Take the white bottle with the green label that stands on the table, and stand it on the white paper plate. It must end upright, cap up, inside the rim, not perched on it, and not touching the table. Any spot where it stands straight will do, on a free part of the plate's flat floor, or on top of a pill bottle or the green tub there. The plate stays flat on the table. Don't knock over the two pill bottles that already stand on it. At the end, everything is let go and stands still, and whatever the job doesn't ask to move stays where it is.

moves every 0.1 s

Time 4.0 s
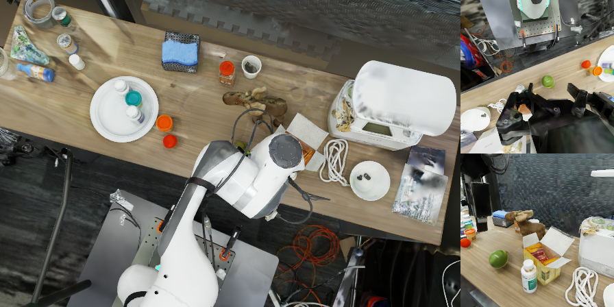C581 R510784283482598499421486560083e452696187

R514506497503500496487
R527512495506500492487
R540518492510501487490
R546522488513500483500
R534516487512500486500
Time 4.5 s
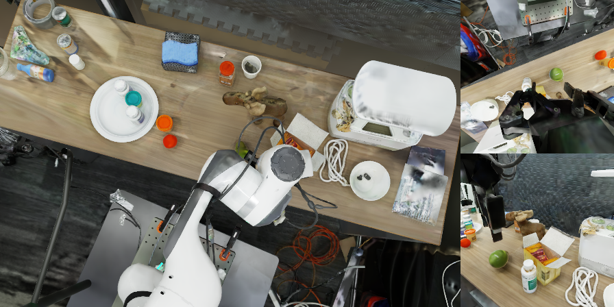C581 R521789283494600508421490561070e452696186

R531515487513499485500
R529514488513499484500
R526512489512499485500
R521514490509499488500
R517513492507499490500
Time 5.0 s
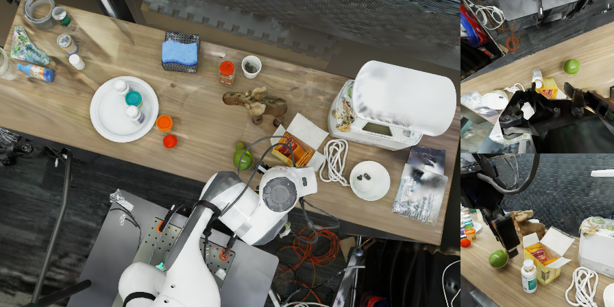C581 R531796281509597520420495560070e449697182

R515512494506498492500
R514510495505498493500
R513508495504498494500
R512507496503499495500
R512507496502499495500
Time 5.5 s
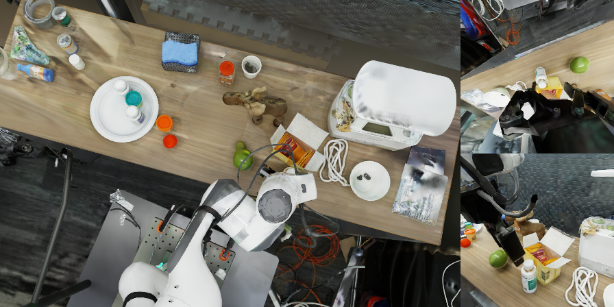C581 R535799280515596525420496560070e449697182

R512507497502499495500
R513508497502499495500
R512507497502499496500
R510505496501499497500
R508503496500498497500
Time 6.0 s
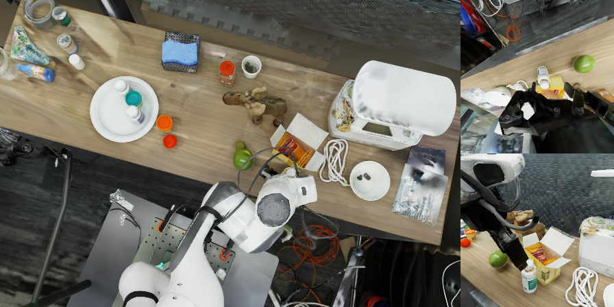C581 R537802280517595527420497560070e450697183

R507501496500498497500
R506500497500498497500
R506500497
R505500497
R503500497
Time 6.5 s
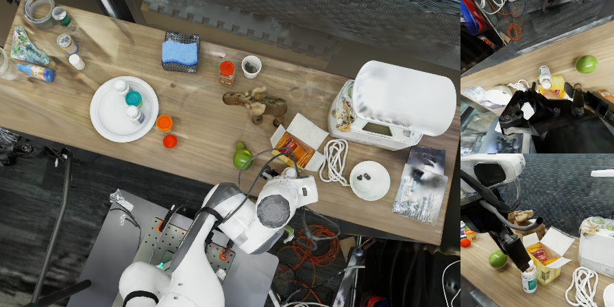C581 R538802280519594528419499559070e450697183

R502500498
hold
hold
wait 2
R501510504
R504521507
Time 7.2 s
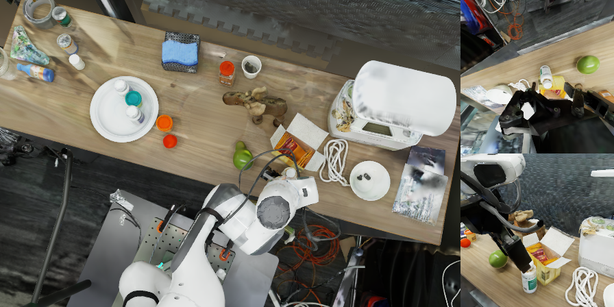C581 R539803280520594528419500559070e451697184

R506531510
R506535511
R505529511
R504525512
R503520512
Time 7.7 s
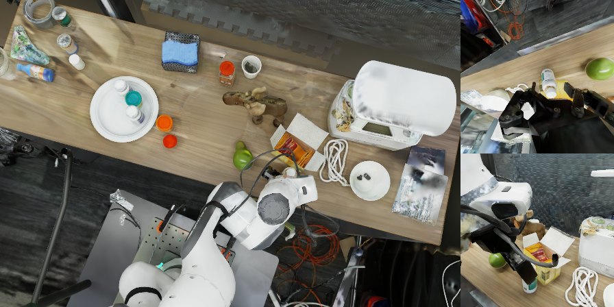C581 R541813281521594527419501559070e456695191

R503516512
R502514511
R502511510
R502508510
R502507510
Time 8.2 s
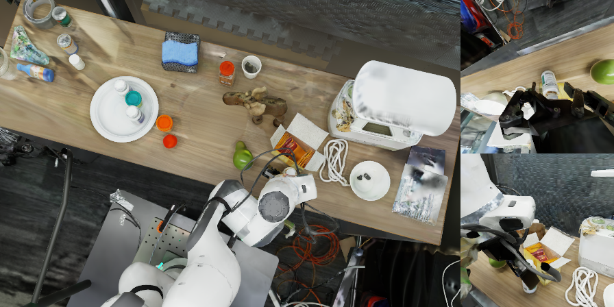C581 R541818282521594527419501558070e460695196

R503507510
R503507510
R503506509501501502460
R502505509501501502460
R502502509501501502460
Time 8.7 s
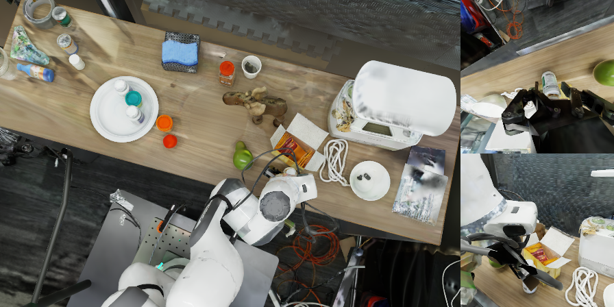C581 R542820283520594527419500559052e462695198

R501501508500501501460
R501500508500501501460
R501500507500501501460
R500500507500501501460
R500500506500501501460
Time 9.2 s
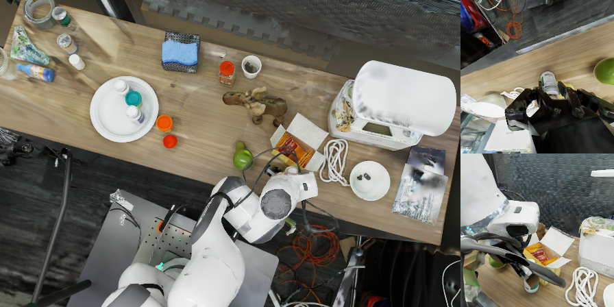C581 R542820284520594527419500559041e463695199

R499500504
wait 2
R498500499
R498500499
R498500499
R498500499
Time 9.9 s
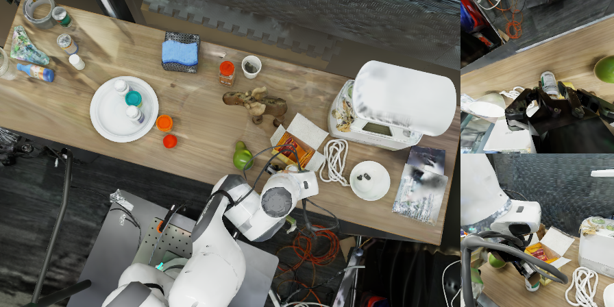C581 R543820285520594528419500559041e463695200

R498500499
R498500498
R499500498
R499500498
R499500498
R495491496
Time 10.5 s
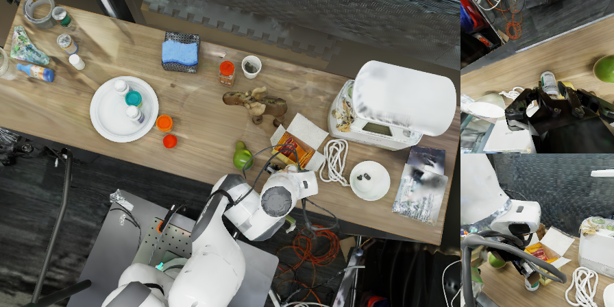C581 R542820285520594527420500559041e462695199

R492482494
R483462491
R478444489
R468433490502500498490
R461429490502502497490
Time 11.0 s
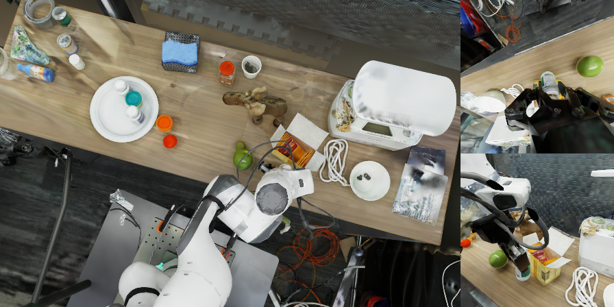C581 R535808285517595526420498560041e454696190

R457440494502503497490
R456454497502504497490
R458467500502504497490
R459479504501504497490
R458485509501505497490
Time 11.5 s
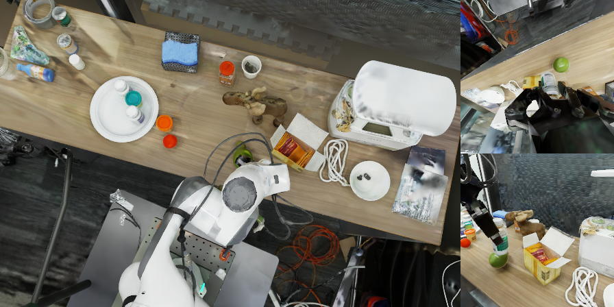C581 R519793286519595525423499564041e440700176

R458489512501505498490
R456491515502505498490
R455492517502505499490
R456492518503505499490
R455492518503505500490
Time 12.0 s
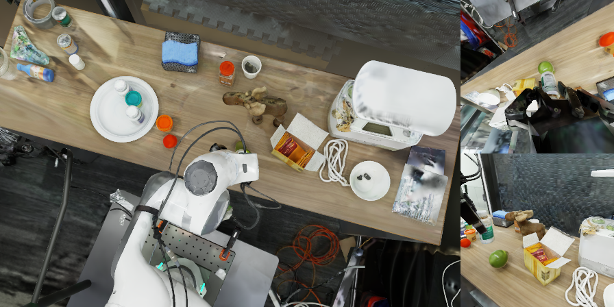C581 R503791293522595523428500569041e436702174

R456491519502506500490
R456490519502506500490
R456489521502506500490
R456488522502506500490
R457488522502506500490
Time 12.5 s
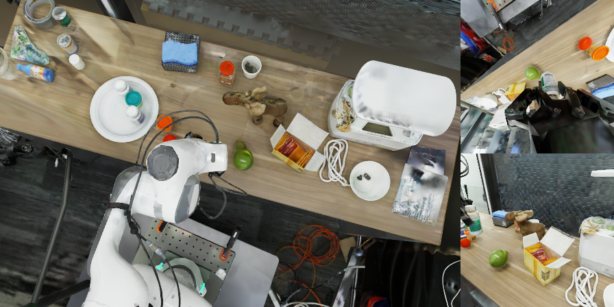C581 R486789299525594521434501575041e433703174

R457489524502506500490
R456490525502506501490
R456492526501506501490
R455492527501506502490
R455492528501506502490
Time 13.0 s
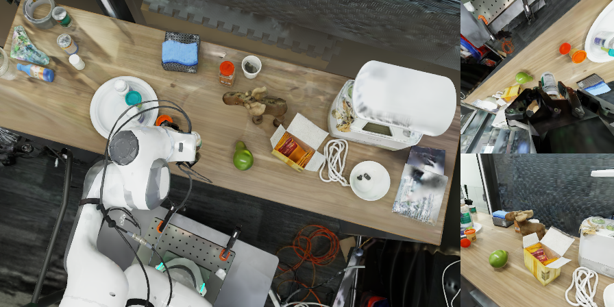C581 R470787306528594520440501580041e431702177

R455492528501506502490
R455492529501506502490
R456492529500506502490
R458492529500506502490
R459491530500506502490
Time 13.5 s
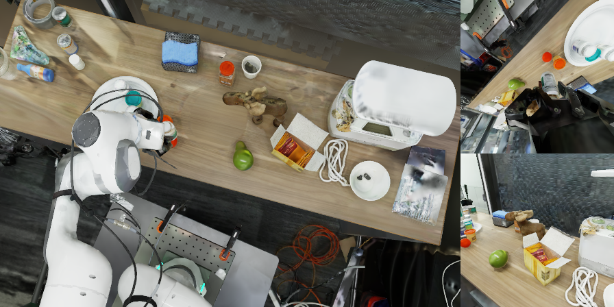C581 R452786313529594518447500585041e431701184

R459491531500506501490
R460491531501505501490
R460490531501505500490
R460490531501505500490
R461490531500505500490
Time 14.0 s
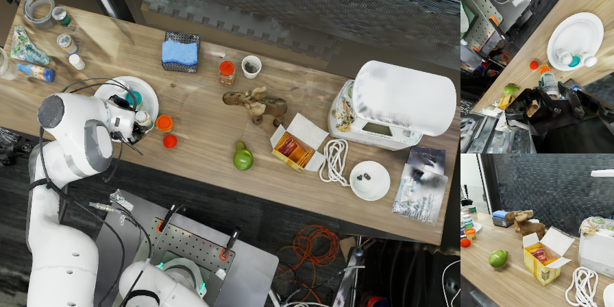C581 R436784320530594516453500588041e432699193

R460492532500504501490
R459493533500504501490
R459494533501504502490
R458499533501503502490
R458503533501503503490
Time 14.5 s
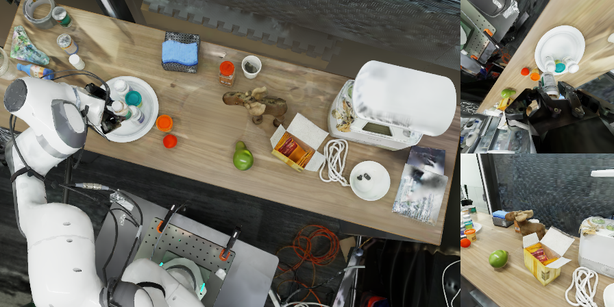C581 R421784327534593515458501591041e438697207

R460506532500502504490
R469506527500501505490
R476511524499501506490
R482516520499500506490
R484518516499500504490
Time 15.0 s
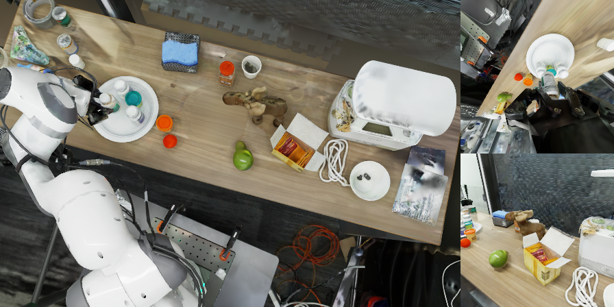C581 R412788333533593514461500592041e451698225

R485517512500499503490
R487514511
R490511510
R492509510
R493508510
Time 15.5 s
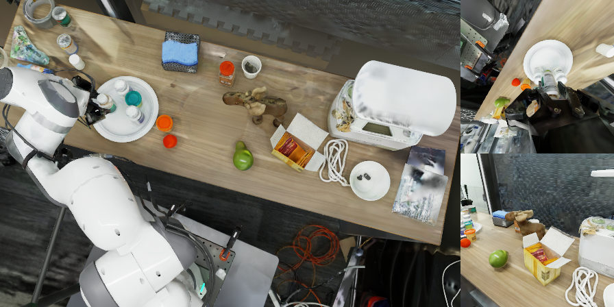C581 R409793334531594513461500592041e456700232

R493508511
R494508510
R495506510
R497503509
R497501509
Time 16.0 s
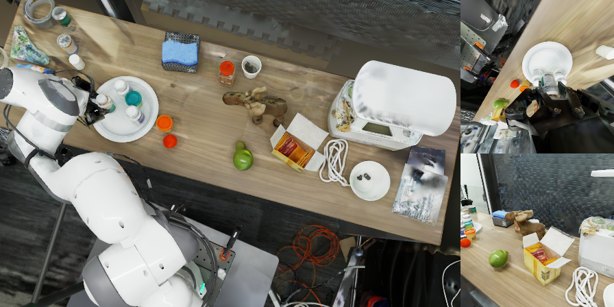C581 R408795335531594513461500592041e457701234

R498500508
R498500508
R498501507
R498501505
R499501503
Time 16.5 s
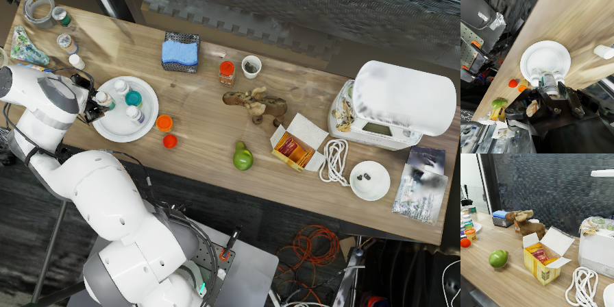C581 R408795337531594514460499592041e457701235

hold
hold
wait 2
R497512502
R495523503
R494537504
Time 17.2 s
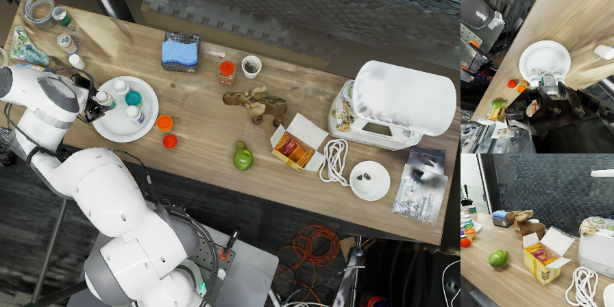C581 R407797337532594515460499592041e457702237

R493545503
R495539502
R496536501
R497530500
R498526500
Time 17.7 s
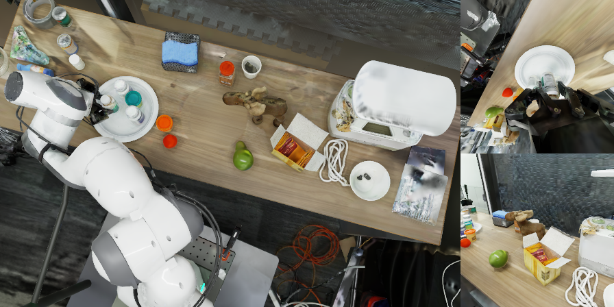C581 R406810338531594513460500592041e458706244

R498523499
R498518499
R498515498
R498514498
R499513498
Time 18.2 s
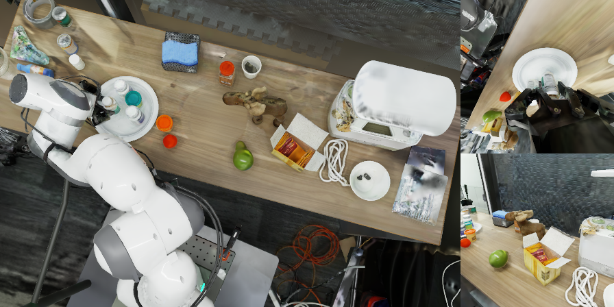C581 R406814339531594514460500592041e459708247

R500500500500500500490
R500500500
R500495499
R500495499
R500496498
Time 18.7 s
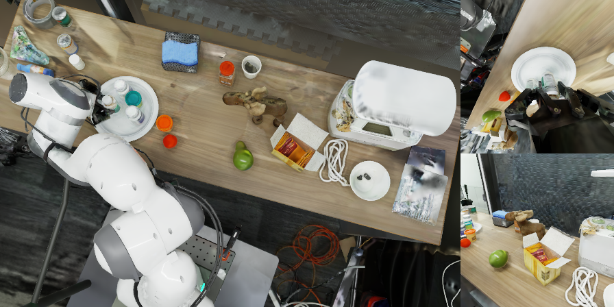C581 R406814340531594514460499592041e459708247

R500496497
R500497497
R500497496
R500496496499505500490
R500494495499510501490
R499494493499518501490
R498495492499523501490
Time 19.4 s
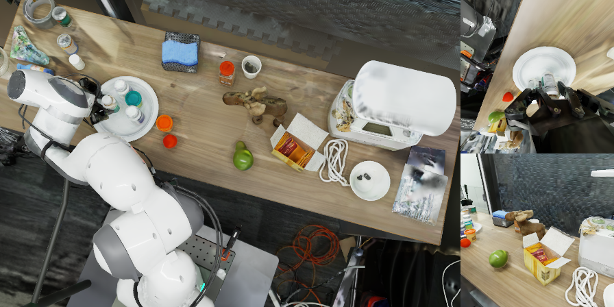C581 R406812339532594511470499595041e458708247

R497499491499526500490
R496503491499528500490
R496508492498528501490
R496512493498527501490
R497511495498520502490
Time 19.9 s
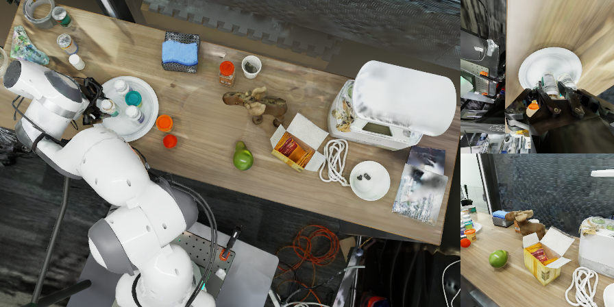C581 R406813337535594502501498600041e455710250

R497512497498513502490
R497511497498508501490
R497511496498506501490
R497509496498505501490
R498508497498504501490
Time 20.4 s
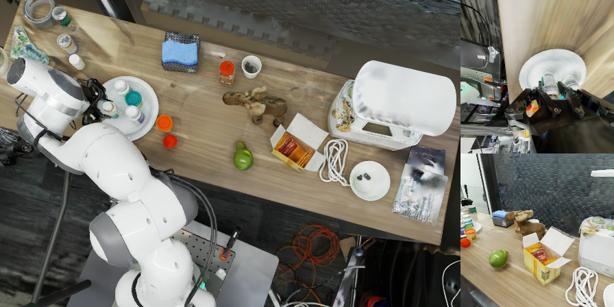C581 R406816336534594499509498600041e455712252

R498508498498503501490
R498507498
R498506498
R498505498499502501519
R498504498499502501519
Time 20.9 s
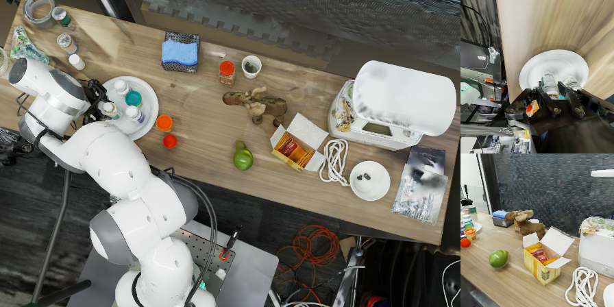C581 R406818336534594498510499600044e455712253

R498503499499502501519
R498503499499502501512
R498503499
R498503498
R498503498
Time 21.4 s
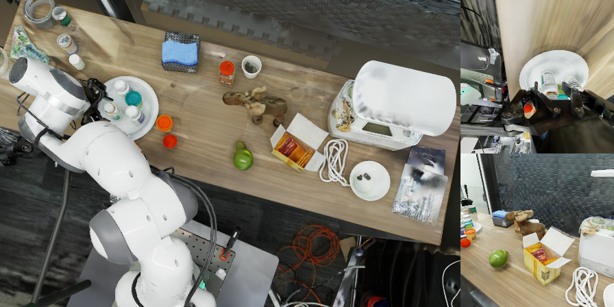C581 R405818336534594497511499599060e455713254

R499502499
hold
hold
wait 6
R494482500
R488466501
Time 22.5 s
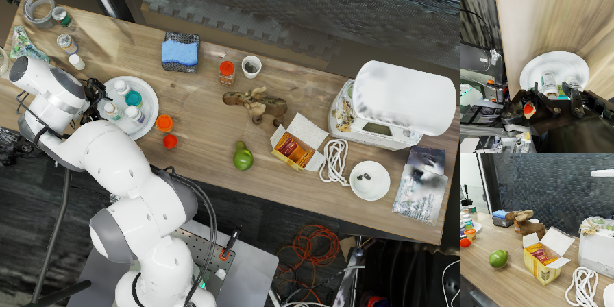C581 R404817336533594496512500599060e455713254

R481444501
R476428501
R483441500
R491461499500497499500
R500483498500497499500
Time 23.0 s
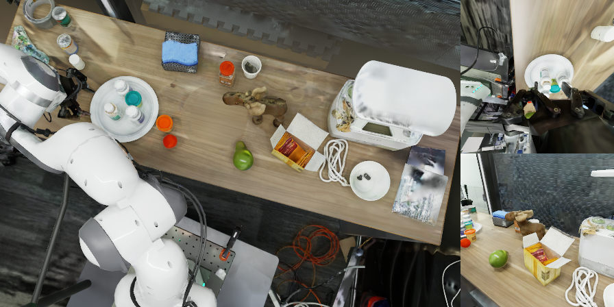C581 R396799337533594497514499599060e450711251

R505495498499497499500
R507499499498497500500
R507499499498497500500
R506499499
R505499499
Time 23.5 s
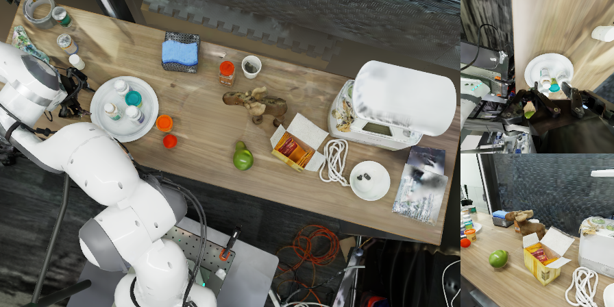C581 R397799337533594496512500599060e450711251

R503499498
R501499498
R500499497
R500499498
R500499498
R500498499
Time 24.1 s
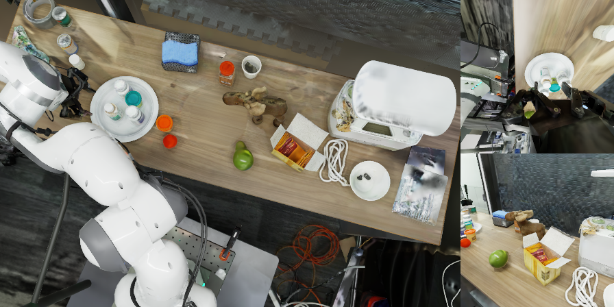C581 R398799337533594496511501599060e450711251

hold
hold
hold
hold
hold
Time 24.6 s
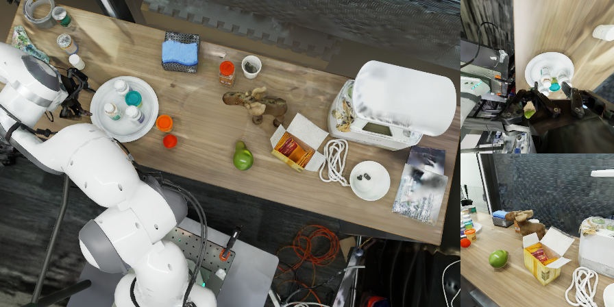C581 R398798337534594496511500599060e450710251

hold
hold
hold
hold
hold
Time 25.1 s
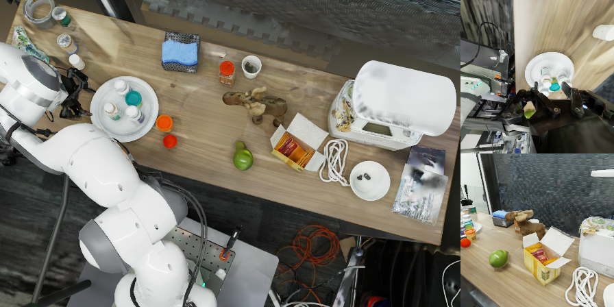C581 R398798337534594496511500599060e451710251

hold
hold
hold
hold
hold
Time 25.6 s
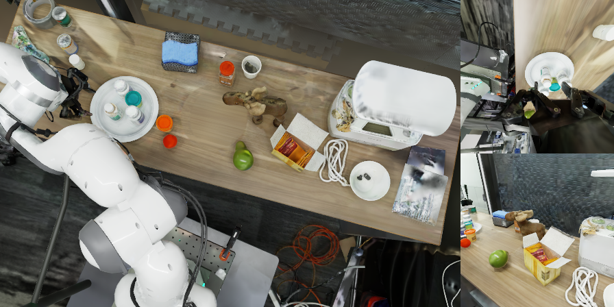C581 R398798337534594496511500599060e451710251

done
